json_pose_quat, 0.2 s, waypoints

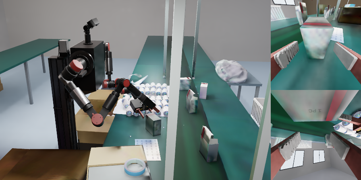R 488 -205 168, 60 36 -71, -51 86 0, 59. L 437 -143 89, 48 -80 -34, -86 -52 0, 70. Camera 530 -1771 871, -10 93 -34, 99 11 0
{"right": {"position": [0.488, -0.205, 0.168], "rotation": [0.366, -0.243, 0.892, 0.102], "gripper": 0.059}, "left": {"position": [0.437, -0.143, 0.089], "rotation": [0.282, 0.714, -0.403, 0.499], "gripper": 0.070}}

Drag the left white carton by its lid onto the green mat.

{"right": {"position": [0.488, -0.207, 0.166], "rotation": [0.365, -0.242, 0.893, 0.100]}, "left": {"position": [0.442, -0.130, 0.090], "rotation": [0.292, 0.734, -0.382, 0.479], "gripper": 0.069}}
